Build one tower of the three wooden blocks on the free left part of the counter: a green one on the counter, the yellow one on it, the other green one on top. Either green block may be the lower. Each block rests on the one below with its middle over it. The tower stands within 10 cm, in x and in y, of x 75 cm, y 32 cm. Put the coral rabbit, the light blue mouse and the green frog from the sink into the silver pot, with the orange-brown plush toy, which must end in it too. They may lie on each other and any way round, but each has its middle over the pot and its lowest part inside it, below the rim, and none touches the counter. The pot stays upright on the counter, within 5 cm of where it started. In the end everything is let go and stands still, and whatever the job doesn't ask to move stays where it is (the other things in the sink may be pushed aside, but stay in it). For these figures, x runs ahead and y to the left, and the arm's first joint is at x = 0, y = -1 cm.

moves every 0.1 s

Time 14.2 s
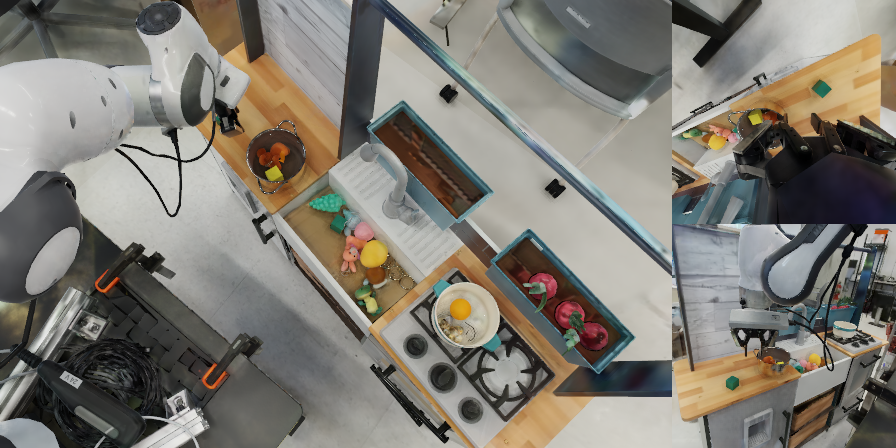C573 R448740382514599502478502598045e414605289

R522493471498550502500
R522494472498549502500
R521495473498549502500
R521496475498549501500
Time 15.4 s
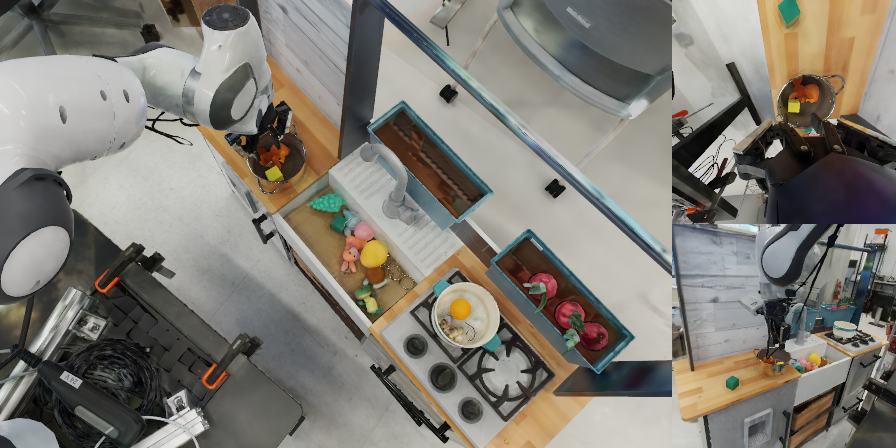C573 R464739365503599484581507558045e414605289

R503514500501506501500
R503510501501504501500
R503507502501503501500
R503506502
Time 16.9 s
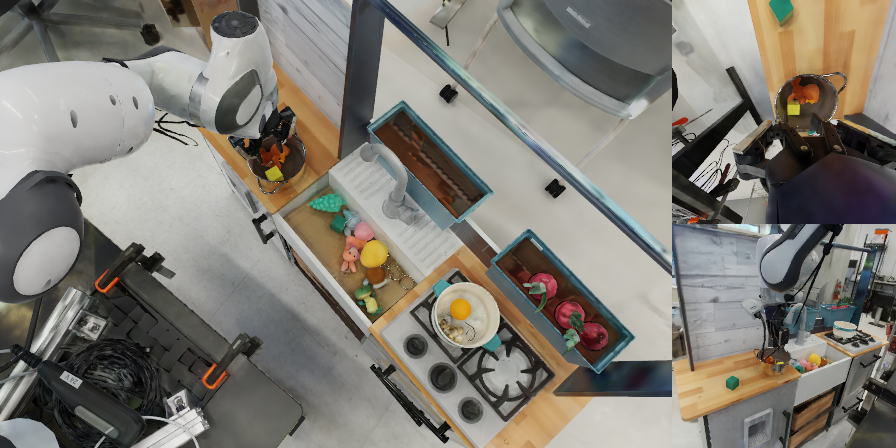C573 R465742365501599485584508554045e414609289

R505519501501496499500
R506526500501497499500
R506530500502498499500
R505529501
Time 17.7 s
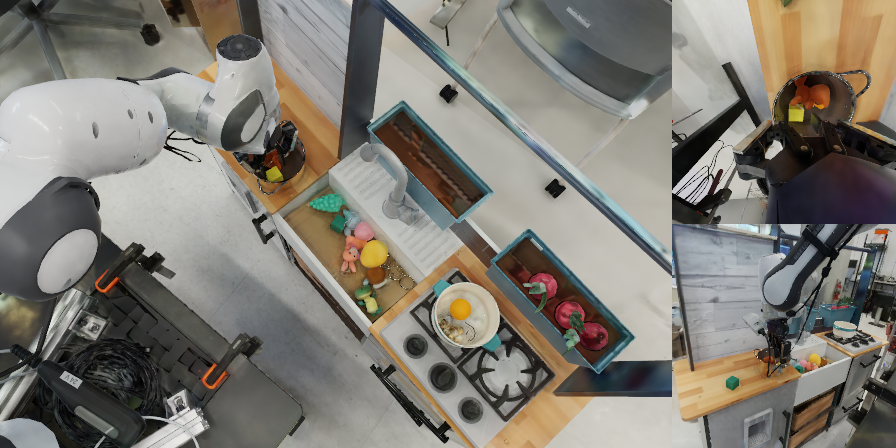C573 R465754363502599484582508556045e415616291

R505521502
R503519500
R502517499
R502512499
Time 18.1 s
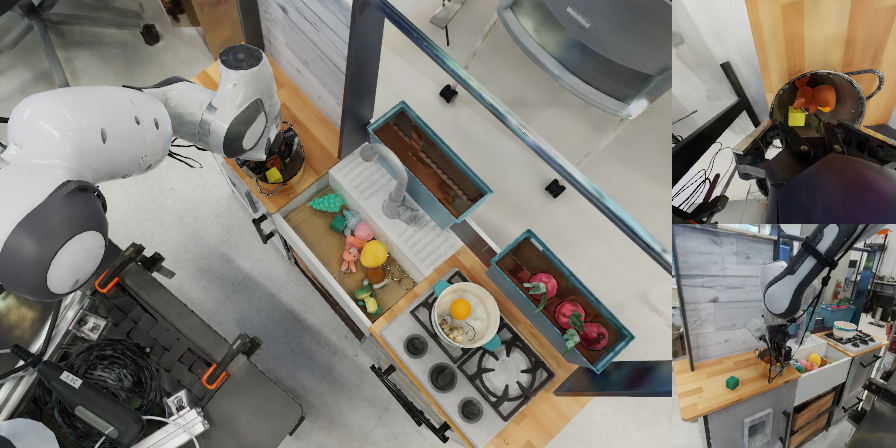C573 R465759362502599484582508556045e415619291

R502507501
R502504502
R502503502
R502502502
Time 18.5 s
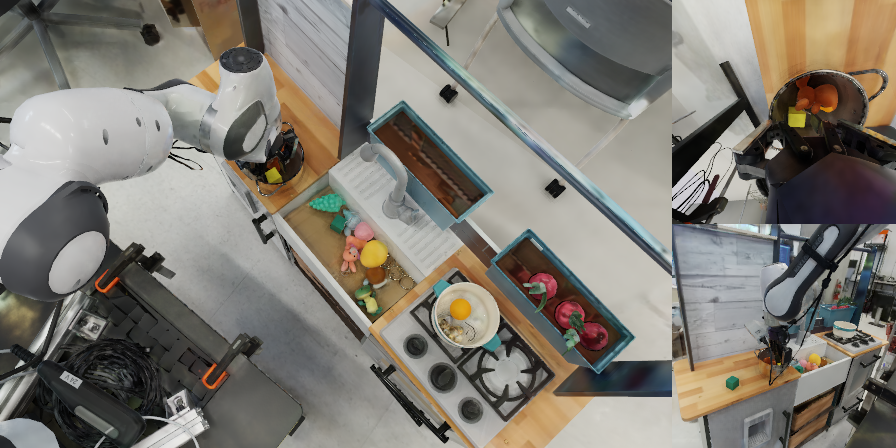C573 R465759361502599484582507556045e416620291

R502502502
R502502502
R500502501
R499502500
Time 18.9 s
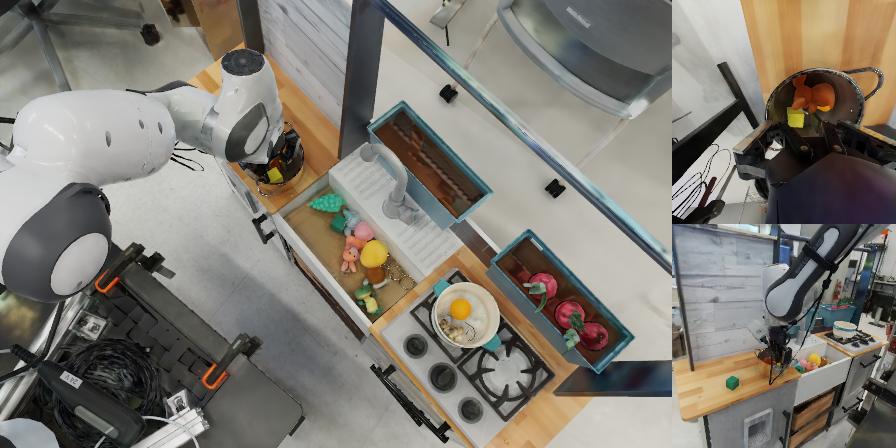C573 R467760362503599485582506556045e416620291

R497501500
R497500500
R497499500
hold
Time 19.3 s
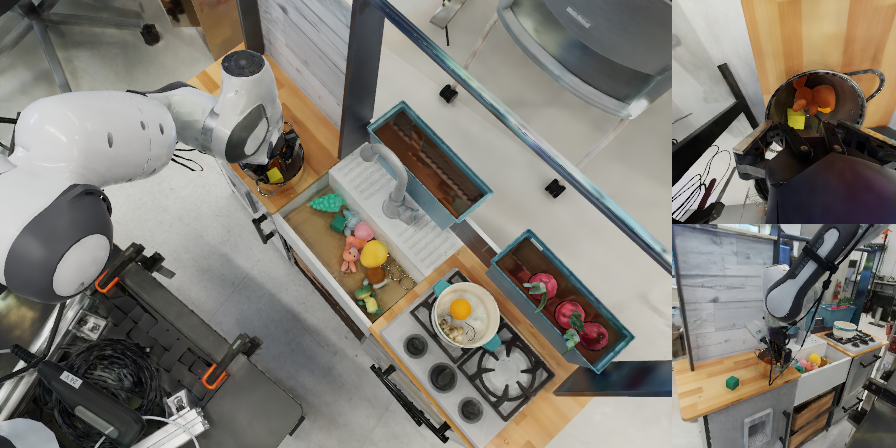C573 R466760362502599486582506556045e416620291

hold
hold
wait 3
R500499499500500500460
R500499499500500500460
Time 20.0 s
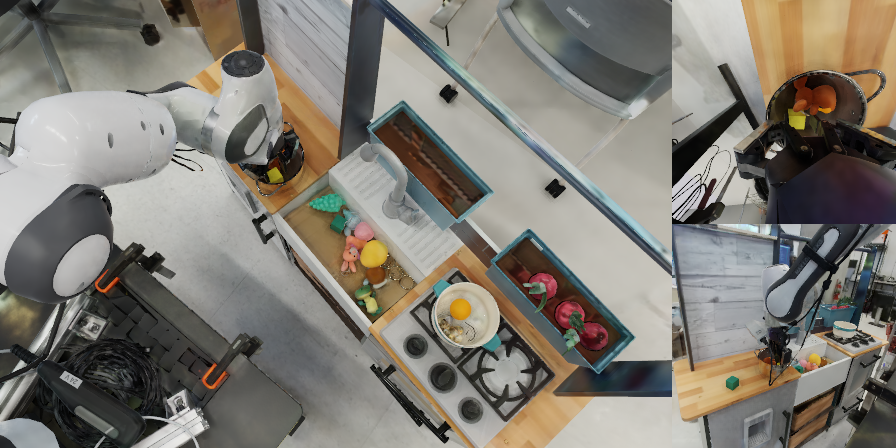C573 R466760362502599486582506556036e416620291

R500499499500500500460
R500500499499500500470
R500500499499500500472
R500500499499500500472
R500500499499500500472
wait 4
R497486497
R495472494
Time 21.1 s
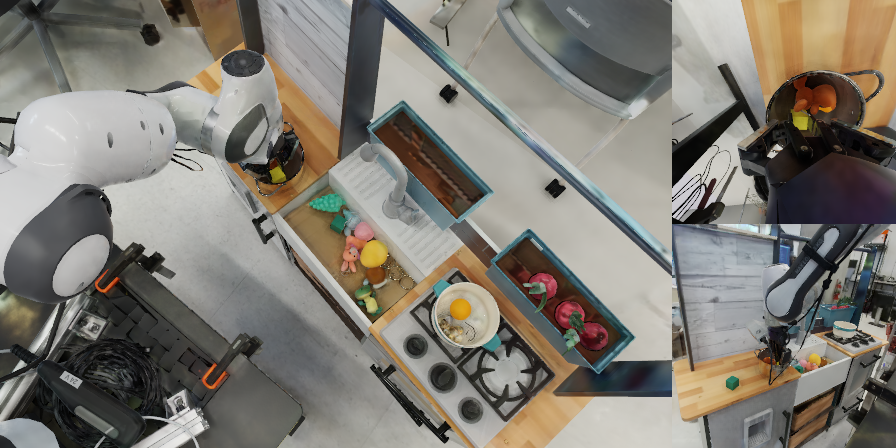C573 R466759362502599486582506556029e416619291

R493450494
R490430495
R489420501499498500490
R488417505
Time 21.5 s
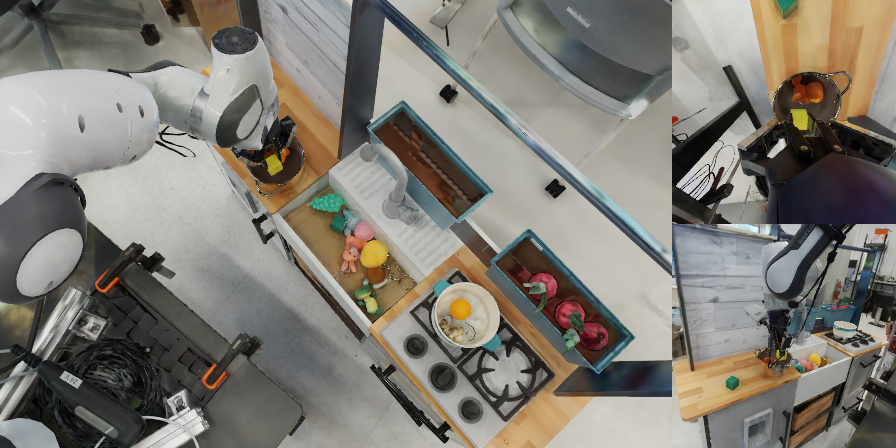C573 R465743364502599487582506557029e414608289

R479446529500489499490
R472477553500481499490
R460510567501473498490
R455532576501469496490
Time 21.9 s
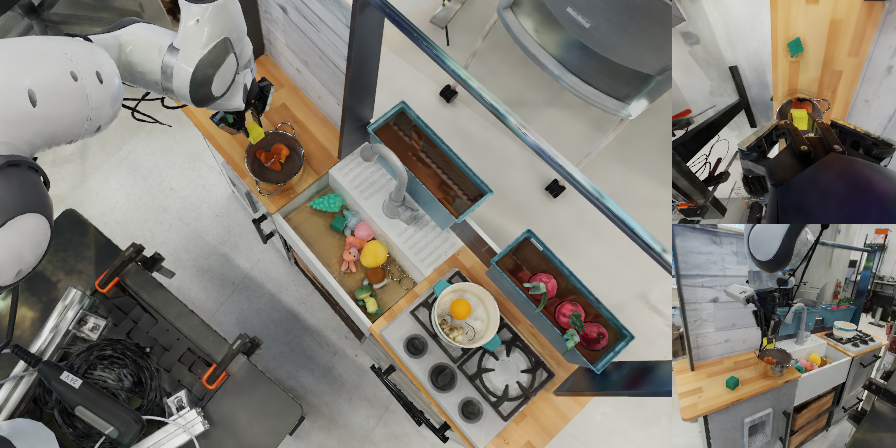C573 R455732377503599489570506571029e409604290

R455540573502469496490
R457541567502470495490
R465535555502474496490
R471528547502477496490
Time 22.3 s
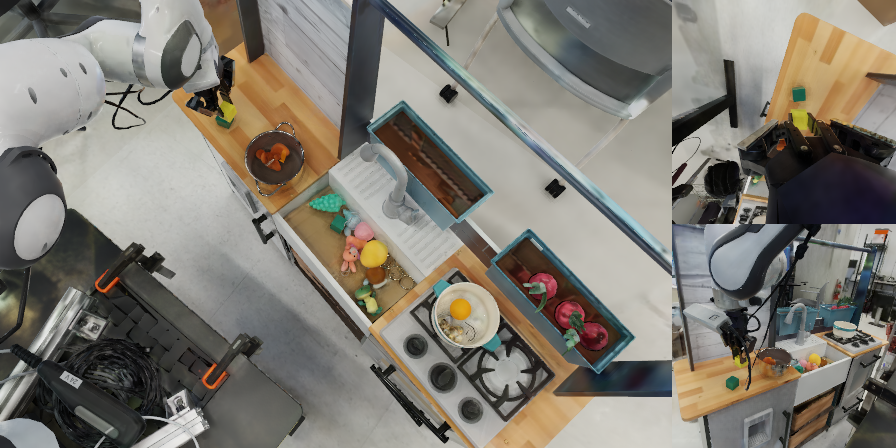C573 R438743393507599493546503588029e403619296

R484524531502484496490
R493522519502490497490
R501521509501494497490
R504519506502497497490
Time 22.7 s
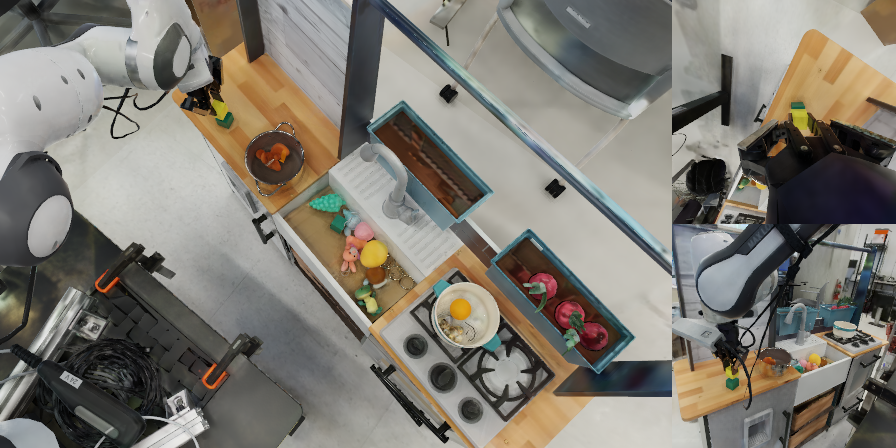C573 R433749396509599493537503593029e401626298

R505516505502498497490
R504514505503498497490
R505510506503498497490
R505507507503499497490
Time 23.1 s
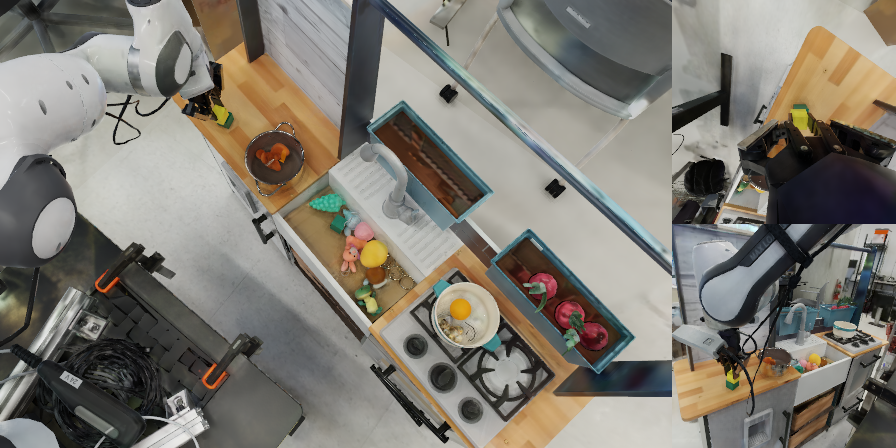C573 R432752396509599493537503593029e401627298

R506504507502499497490
R506503507502499497490
R506503507502499497490
R506503507502499497490
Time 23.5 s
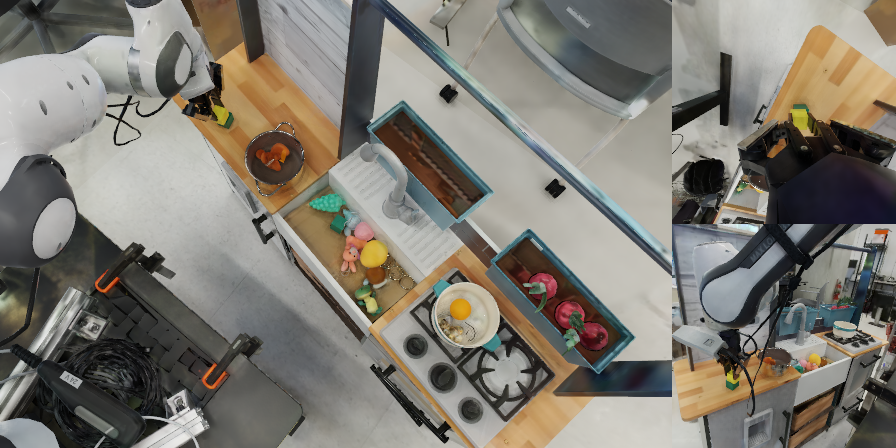C573 R433753396509599494536503593029e401628298

R505503507502499498490
R504502506
R503502504
R502501503
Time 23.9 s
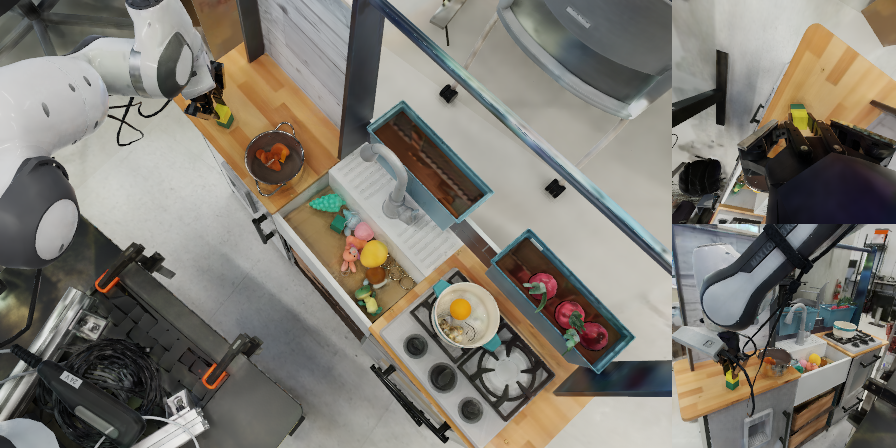C573 R434753397511599495535501594029e401629298

hold
hold
hold
hold
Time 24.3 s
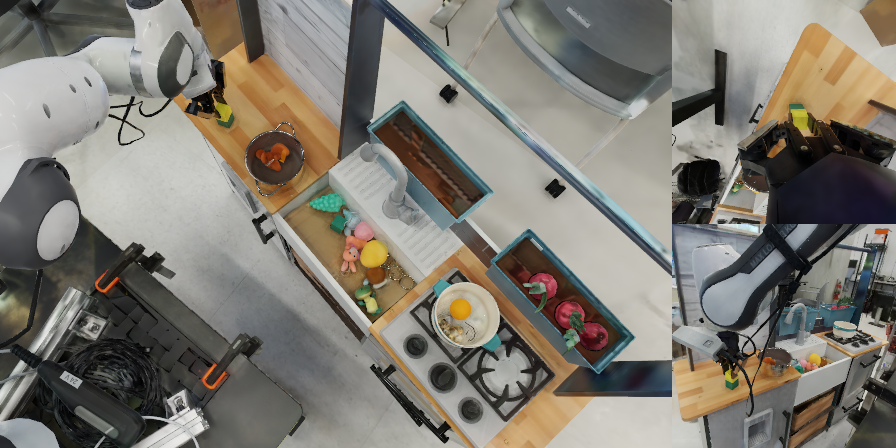C573 R434753398511599496535500594029e401630298

hold
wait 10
R500500498500500500521
R500500498500500500521
R500500498500500500521
